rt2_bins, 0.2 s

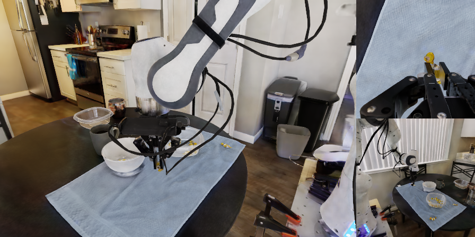R 482 179 118, -2 -1 -100, 89 46 -3, 13. Camera 130 571 502, 53 -74 -41, -82 -58 -1

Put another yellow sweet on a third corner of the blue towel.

0 121 147 121 129 129 134 254
